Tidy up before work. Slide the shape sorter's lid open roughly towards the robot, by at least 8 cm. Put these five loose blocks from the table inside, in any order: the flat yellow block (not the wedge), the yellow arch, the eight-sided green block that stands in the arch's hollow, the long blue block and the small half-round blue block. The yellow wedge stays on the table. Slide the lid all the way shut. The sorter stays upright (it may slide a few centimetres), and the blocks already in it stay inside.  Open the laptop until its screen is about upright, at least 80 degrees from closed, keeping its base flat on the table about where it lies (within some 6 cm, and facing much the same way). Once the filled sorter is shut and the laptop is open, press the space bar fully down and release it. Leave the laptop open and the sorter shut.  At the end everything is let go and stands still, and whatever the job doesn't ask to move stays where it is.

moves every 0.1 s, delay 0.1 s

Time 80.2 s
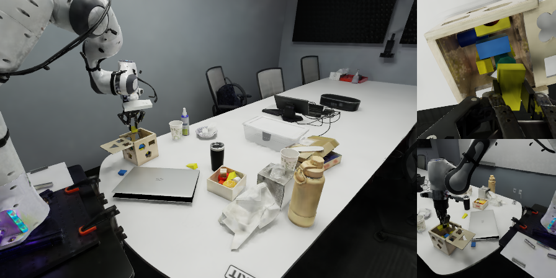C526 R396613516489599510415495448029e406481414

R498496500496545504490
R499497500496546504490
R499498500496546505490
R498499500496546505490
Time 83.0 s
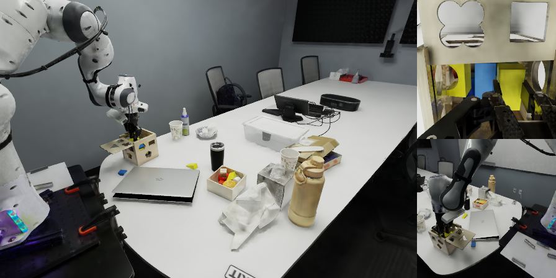C526 R394630517491599508423488562029e393489425

R500498498
R500499498
R500499498
R500499498
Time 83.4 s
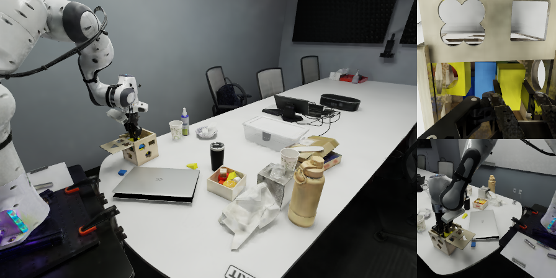C526 R394630517491599508422488561029e393489425

R500499498
R500499498
R500499498500500500514
R500499498500500500509
R500499498500500500509
R500499498
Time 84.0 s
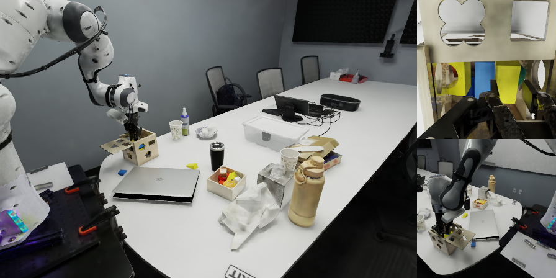C526 R394630517491599508422488561036e393489425

R500499498
R500499498
R500499498
R500499498
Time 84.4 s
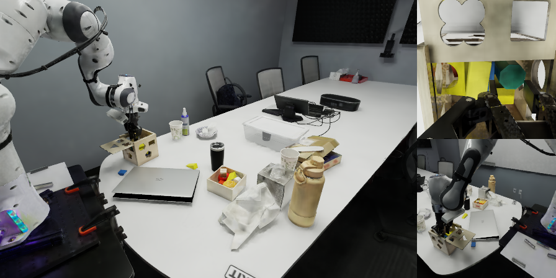C526 R394630517491599508422488561037e393489425

R500499498
R500499498
hold
R501489499
